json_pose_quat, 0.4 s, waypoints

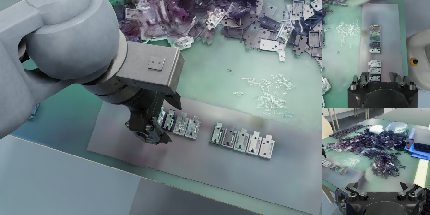R 300 -345 162, 79 19 -58, 23 -97 0, 103. L 471 17 36, -8 -30 -95, -97 25 0, 54. Camera 309 -17 697, 27 8 -96, 3 -100 -7
{"right": {"position": [0.300, -0.345, 0.162], "rotation": [0.052, -0.883, -0.104, -0.455], "gripper": 0.103}, "left": {"position": [0.471, 0.017, 0.036], "rotation": [0.124, 0.604, -0.782, 0.095], "gripper": 0.054}}

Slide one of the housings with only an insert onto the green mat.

{"left": {"position": [0.456, -0.084, 0.031], "rotation": [0.125, 0.604, -0.781, 0.094]}}
